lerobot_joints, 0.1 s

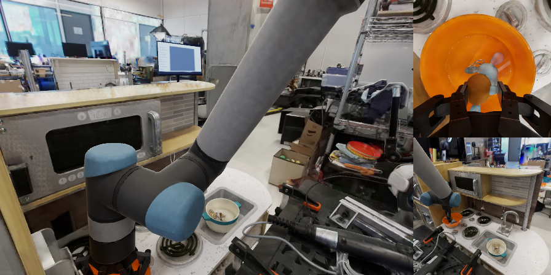R joints -165 -44 106 -154 -84 52, 533 309 133, 0 10 -99, -60 -80 -8, 39. Camera 234 393 572, 61 -70 -37, -74 -67 5
{"j1.pos": -164.8, "j2.pos": -44.3, "j3.pos": 106.4, "j4.pos": -153.8, "j5.pos": -84.4, "j6.pos": 52.0, "grip.pos": 46}

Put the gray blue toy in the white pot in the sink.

{"j1.pos": -164.8, "j2.pos": -44.3, "j3.pos": 106.4, "j4.pos": -153.8, "j5.pos": -84.4, "j6.pos": 51.7, "grip.pos": 0}
